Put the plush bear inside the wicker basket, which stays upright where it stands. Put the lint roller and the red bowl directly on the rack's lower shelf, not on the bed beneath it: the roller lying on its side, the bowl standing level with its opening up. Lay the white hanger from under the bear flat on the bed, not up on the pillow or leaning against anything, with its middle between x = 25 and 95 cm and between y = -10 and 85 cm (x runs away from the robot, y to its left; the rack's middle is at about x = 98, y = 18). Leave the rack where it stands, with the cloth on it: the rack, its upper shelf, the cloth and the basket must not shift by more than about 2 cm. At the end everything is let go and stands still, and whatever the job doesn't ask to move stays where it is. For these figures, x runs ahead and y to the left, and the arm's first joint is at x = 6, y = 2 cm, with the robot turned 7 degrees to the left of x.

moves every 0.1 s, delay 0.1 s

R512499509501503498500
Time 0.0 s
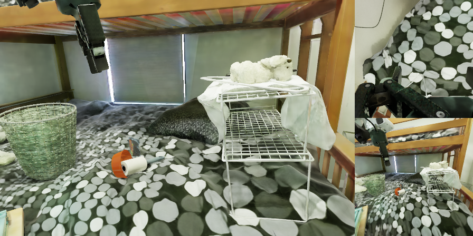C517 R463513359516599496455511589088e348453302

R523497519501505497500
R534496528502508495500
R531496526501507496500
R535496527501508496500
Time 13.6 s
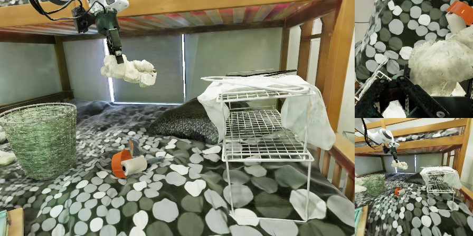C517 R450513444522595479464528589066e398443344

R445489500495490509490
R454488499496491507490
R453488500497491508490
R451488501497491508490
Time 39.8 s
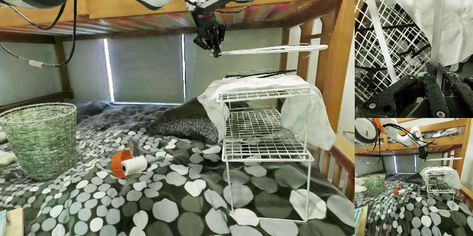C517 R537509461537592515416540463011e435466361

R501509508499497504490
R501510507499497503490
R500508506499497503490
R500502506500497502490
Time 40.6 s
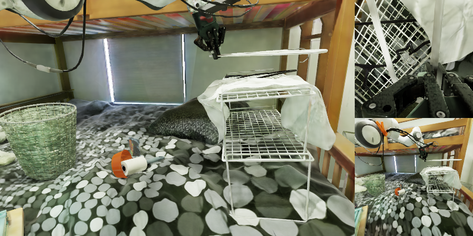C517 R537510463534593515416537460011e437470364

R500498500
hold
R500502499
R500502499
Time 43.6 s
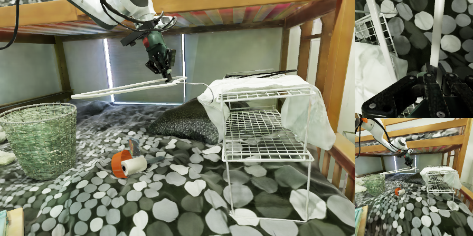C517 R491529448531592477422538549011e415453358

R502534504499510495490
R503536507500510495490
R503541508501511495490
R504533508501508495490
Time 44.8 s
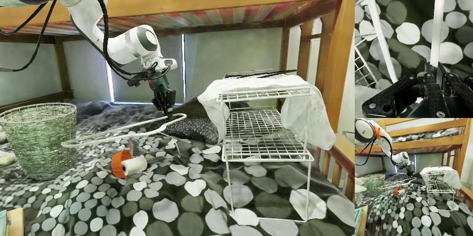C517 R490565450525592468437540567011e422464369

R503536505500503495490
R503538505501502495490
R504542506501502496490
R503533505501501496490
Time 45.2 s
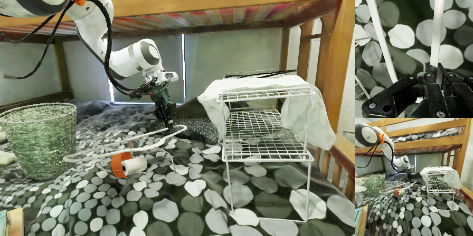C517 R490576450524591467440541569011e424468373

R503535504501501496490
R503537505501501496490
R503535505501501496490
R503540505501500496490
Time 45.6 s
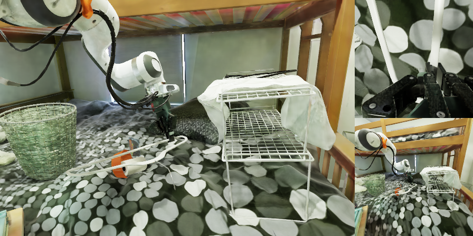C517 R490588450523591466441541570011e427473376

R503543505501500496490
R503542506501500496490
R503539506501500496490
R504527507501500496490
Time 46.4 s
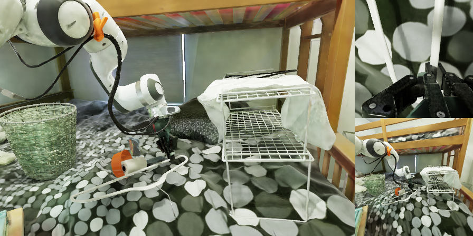C517 R490608449523591466442541570011e430482381

R504513508501499496490
R504512508501500496490
R504511508501500496490
R504510508501500496490
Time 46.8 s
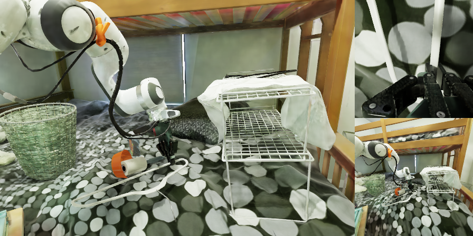C517 R490612449523591465442542570011e430485382

R504508508502499496490
R504507508502499496490
R503506507501499496490
R503505507501500496490
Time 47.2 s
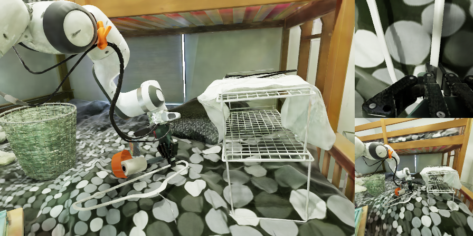C517 R490614449524591466442541570011e431486382

R503504507501500496490
R503503507501499496490
R503502507501499497490
R503502507501499497490
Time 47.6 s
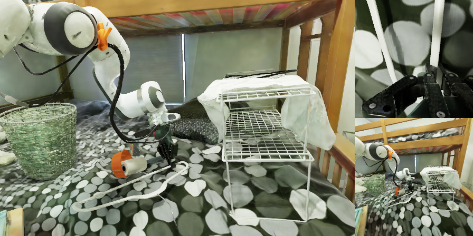C517 R490615449524591466442542570011e431487383

R502501506
R501501504501500498524
R500501502501500499524
R500500500500500500523
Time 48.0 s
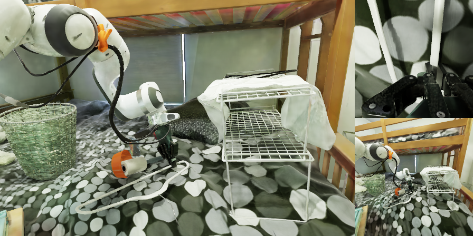C517 R491615451526590467443543570016e430488383

R500500499500500500514
R500500499500500500506
hold
hold
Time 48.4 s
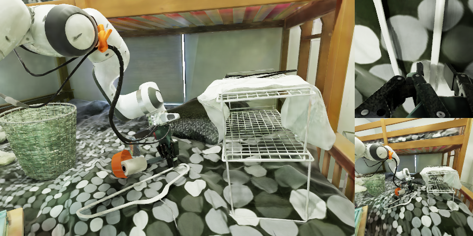C517 R491615451527590467443543570035e430488383

hold
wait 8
R494484505501500501500
R489468510502501502500
R481456510508502507500
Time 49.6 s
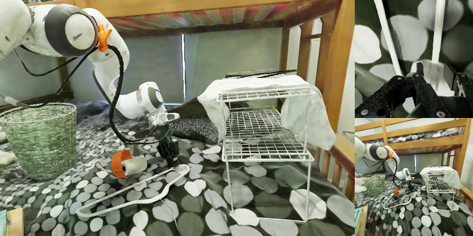C517 R491614452527590467443543570035e430487383

R473448507513504512500
R469450499517505517500
R468455492520504519500
R467463489521504520500
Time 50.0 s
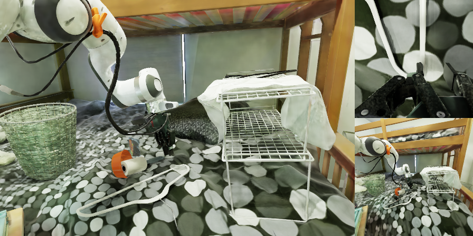C517 R486604457520595476444531577035e430480379

R464470488521503520500
R460477491521503519500
R457481494521503519500
R456486497521503518500
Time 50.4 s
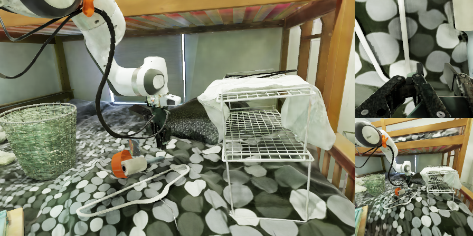C517 R478596456498600500446499584035e433468365

R456488498521503518500
R457490499521503517500
R459491500522503517500
R471491498516501511500
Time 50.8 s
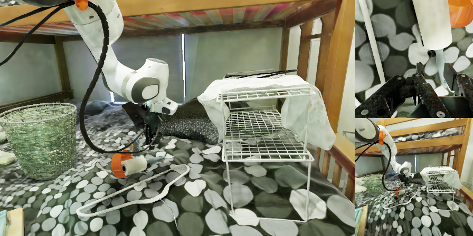C517 R467594457482596519453474584035e435464358

R475492499514501510500
R476492502514502510500
R476492505515502510500
R483494505511501507500
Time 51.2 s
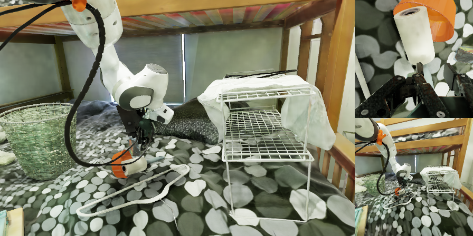C517 R458593457471589536461455580035e439464350

R486495505510501506500
R488494506510501506500
R487493507510501506500
R489494506509501506500
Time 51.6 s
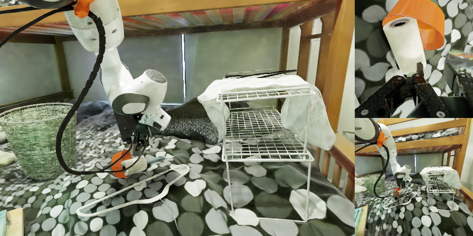C517 R453593457466583543465446577035e443465346

R490494506509501506500
R490494506509501505500
R491494506509501505500
R494494506507500503500
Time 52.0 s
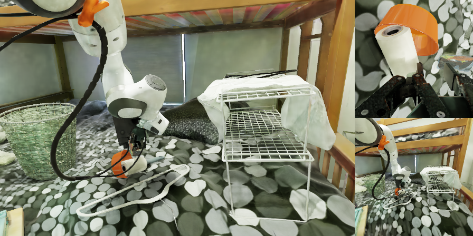C517 R450593457463579548469440574035e446467343

R497493505505500502500
R500493506504500501500
R500492505503500500500
R501492505503500500500
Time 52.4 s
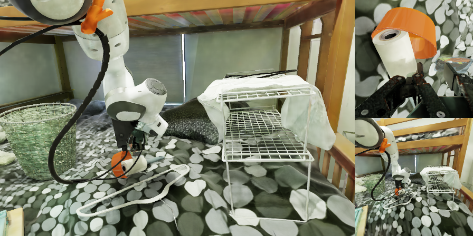C517 R449594458461577551471437572035e448469341

R501492505503500500500
R501493504
R502495502
R502497501
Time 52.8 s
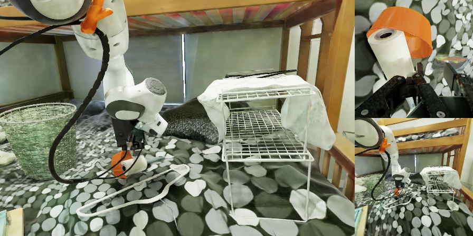C517 R449592459461575553471436571035e448469341

R501498500
hold
hold
hold
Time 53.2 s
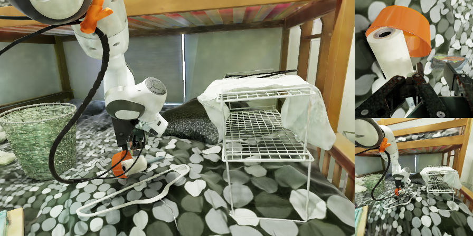C517 R449592459461575553471435570035e448469341

R497507506
R493515511
R490521516
R489527519
R489528518
R490527516
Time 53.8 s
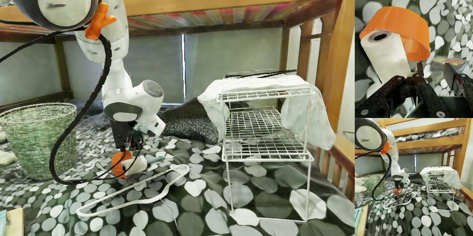C517 R446595462461575553470435570035e449471344

R490524513
R491522510
R494518507
R495516506
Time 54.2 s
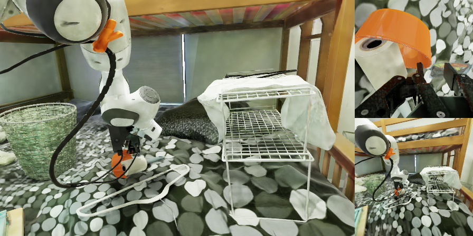C517 R443599465461575553471435570035e451475347

R496515505
R497514505
R496514505
R496515505
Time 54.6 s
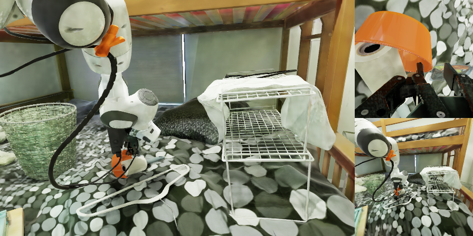C517 R441601466461575554471435570035e452477348

R496515504
R496515504
R497514504
R498513504
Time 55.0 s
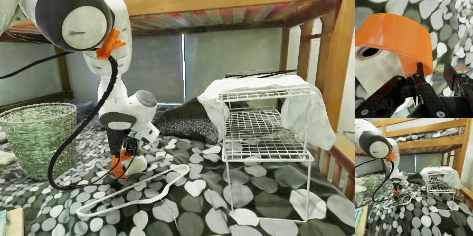C517 R440602467461575554471435570035e452478349

R499512503
R499511502
R499511502
R499511502
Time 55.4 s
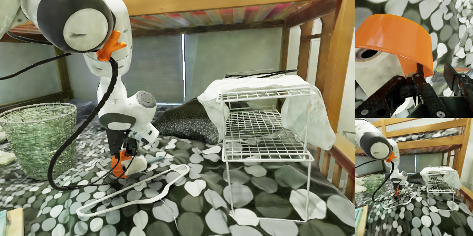C517 R439603467461575554472435570035e452478350

R499509502499499500466
R500506502500499500466
R500503501500499500469
R501501500500499500479
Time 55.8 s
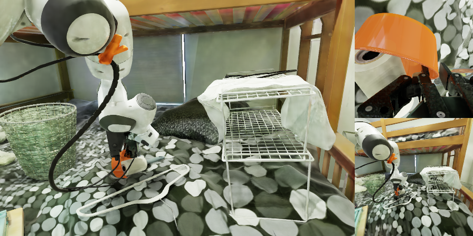C517 R439605467461575553471435571022e452480351

R501500499500500500488
R500500499500500500493
R500500499500500500493
R500500499500500500493
hold
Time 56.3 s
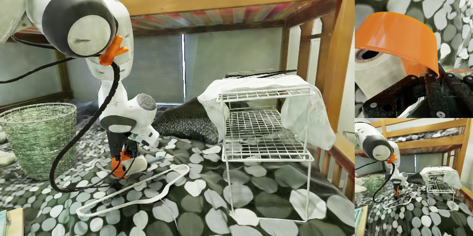C517 R439605468461575553471435570008e453480351

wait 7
R495495499500500506493
R491491499501500511493
R483490499501500512493
R476489501501500512493
R471487502501500511493
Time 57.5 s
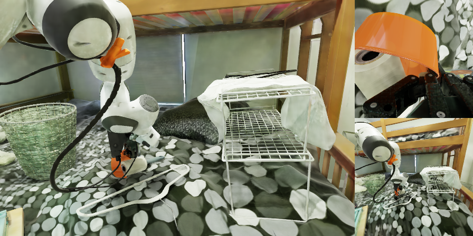C517 R439605467458573553473434570008e454481350

R468487502500500510493
R469487501500500509493
R470482500499500507493
R472476500500501506493
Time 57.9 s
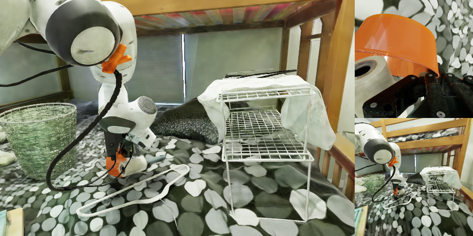C517 R433604468453570554476431569008e455483349

R477479498499501505493
R483484496499501504493
R490488495498502503493
R493490494498502502493
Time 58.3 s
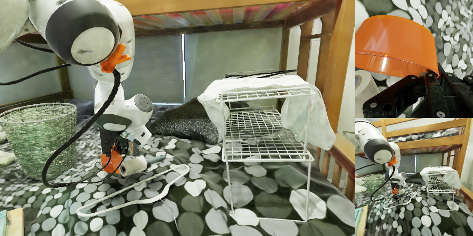C517 R428600470451568554478430568008e455482348

R494490494498502502493
R494491494498502502493
R495492495
R498493496
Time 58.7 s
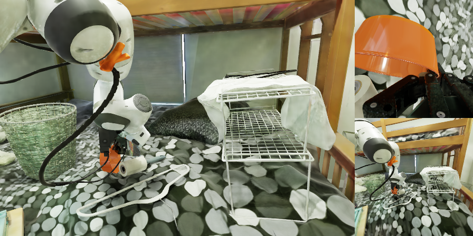C517 R427599469450567555481430569008e455481348

R500495498
R501497499
hold
hold
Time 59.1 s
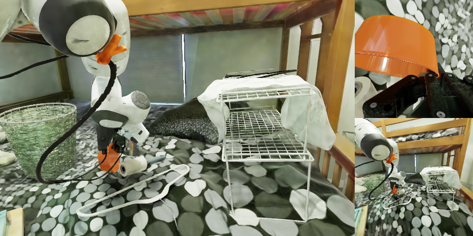C517 R426597468451568554481431570008e453479348

hold
hold
hold
hold
hold
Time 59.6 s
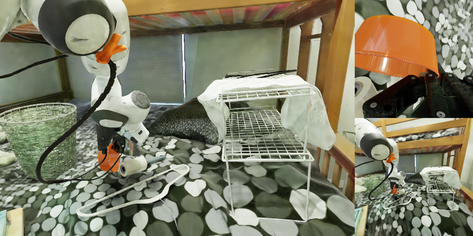C517 R426597468451568554481431570008e453478347

R500501502
R500501502
R500482502
R500462502
R505444498501499498493
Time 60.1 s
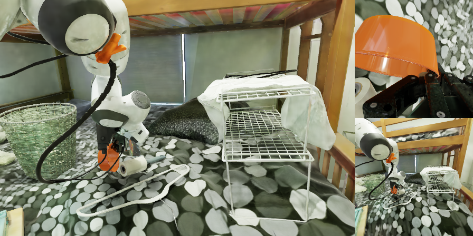C517 R426596468450568554481430569008e452477347

R511435491501498495493
R521449477498495489493
R528467466494493484493
R529483464493492483493
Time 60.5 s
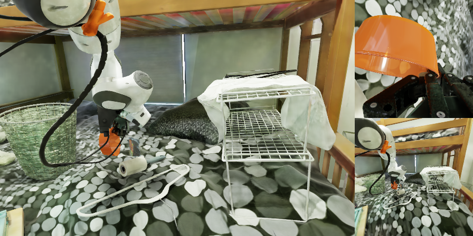C517 R430579468450567555477429566008e447468341

R532491463491491481493
R534495462491490480493
R534497464491491481493
R537497462491491481493
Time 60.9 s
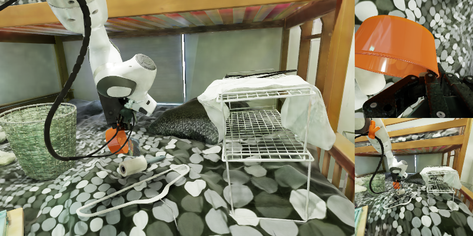C517 R438575460456577547462437568008e437458338

R538496461491490481493
R537495462492490481493
R537493461493489481493
R537492460494487482493
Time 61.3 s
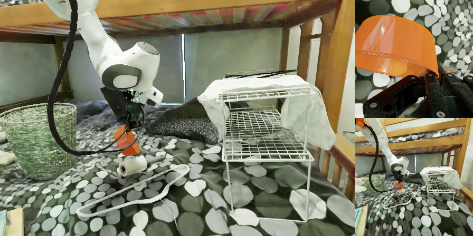C517 R448573450465585538449448568008e429452337

R537491459495486482493
R538491459496485483493
R538491458498484483493
R538491458498483484493
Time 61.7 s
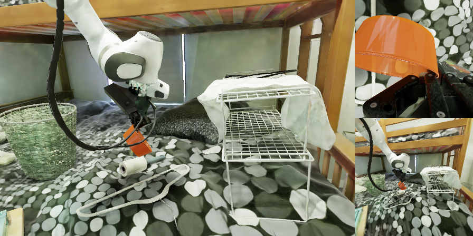C517 R457571441472590532437457565008e422448336

R528493468499486487493
R527493469500486488493
R528492469502484489493
R532491465504483489493
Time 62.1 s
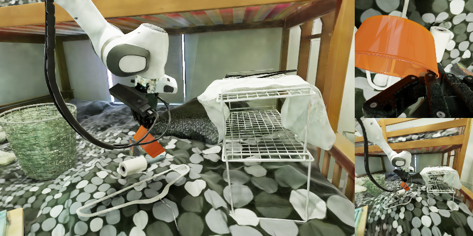C517 R467569430478593528424466555008e416445335

R535491464507483490493
R535492463509483490493
R535493463510483490493
R534494463511484490493
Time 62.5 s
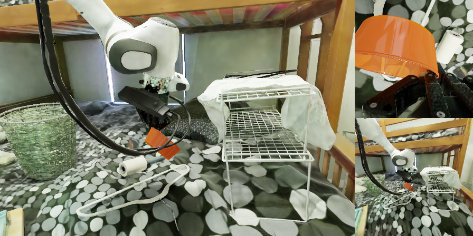C517 R477567420481593532415468541008e413444334

R533494463512485490493
R533494463512486491493
R523495474509489492493
R523495474509490492493
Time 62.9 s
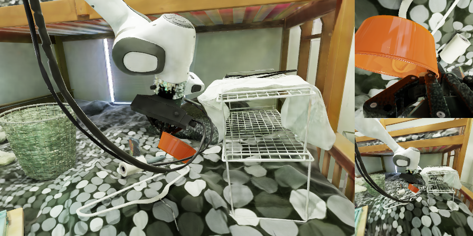C517 R486566410482590540409470528008e412443332

R524495473511490491493
R528495467513489490493
R522497473509491492493
R523497472510492492493
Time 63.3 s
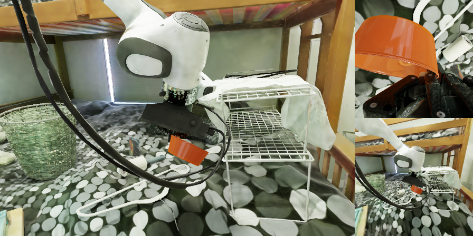C517 R494565400484586549405473517008e413443329

R524497473511491491493
R528497469514490490493
R523498476511492492493
R528497477512493492493
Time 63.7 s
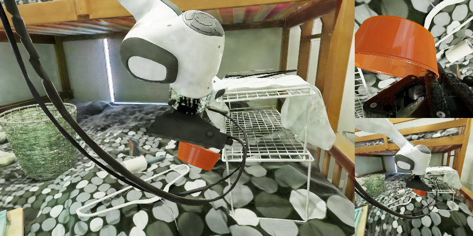C517 R499565392486583554403478509008e413444327

R532496478514493490493
R537494475516492489493
R530496481513494491493
R534497482513494490493
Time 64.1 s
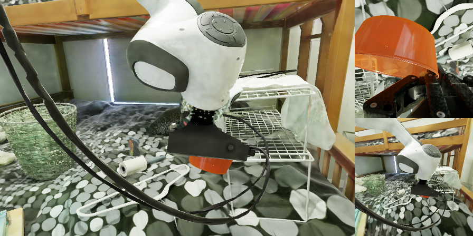C517 R507564382490577563401485502008e418445322

R538497484513494489493
R544496483515493487493
R550497486516493486493
R555499491516493486493
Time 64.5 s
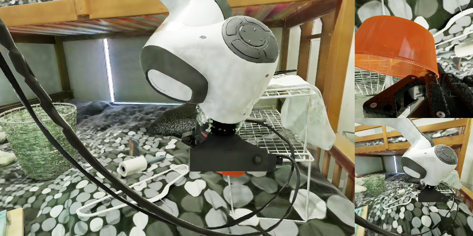C517 R514562377493571570400493497008e422447316

R554501496515494486493
R542503500512495489493
R537504502510495490493
R532504503508495490493
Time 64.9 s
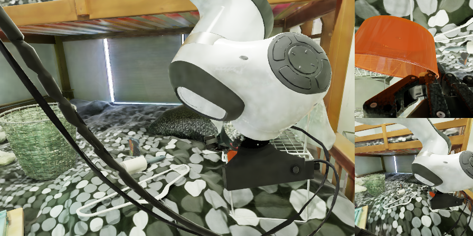C517 R528561374497562578400506492008e432454307

R530504503506495490493
R527504503504496491493
R523505503503496492493
R520507503502496493493
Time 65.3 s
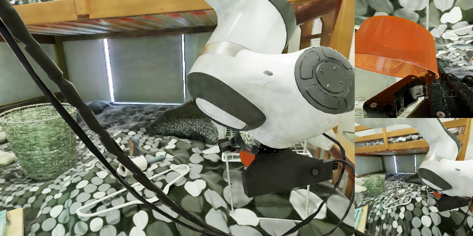C517 R535560375500557582401513490008e437458303

R518508502502496493493
R517509501501496494493
R516510500501496494493
R516510499500497494493
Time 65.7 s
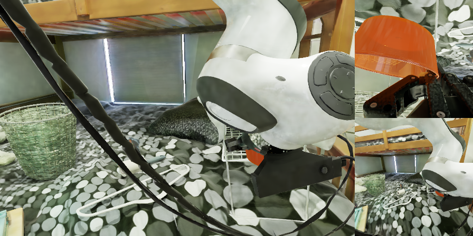C517 R539560376500555584402517489008e439460302

R513510499500497495493
R510511498499497495493
R507511498499497496493
R506511498498497496493
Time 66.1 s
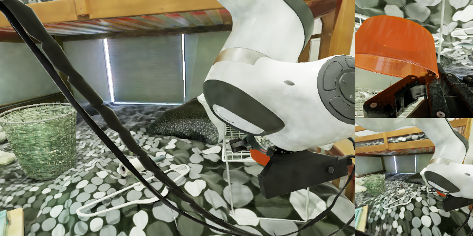C517 R541560376501553585402519489008e441462301

R505511497498498497493
R505511497498498497493
R504509498499498497493
R504507499
